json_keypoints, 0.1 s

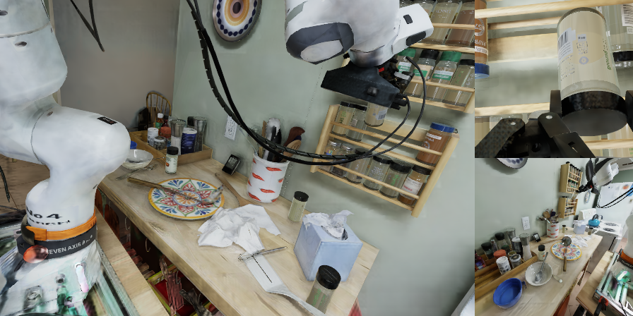R 607 -316 489, 88 2 -47, 1 100 6, 50. Camera -86 -517 503, 69 62 -37, 71 -68 18
{"arm": {"points": [500.7, -318.7, 544.5, 606.6, -351.2, 486.6, 607.2, -281.6, 490.8]}}

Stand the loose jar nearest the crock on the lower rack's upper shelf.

{"arm": {"points": [531.1, -319.0, 546.8, 638.5, -335.1, 491.7, 637.4, -293.5, 493.2]}}
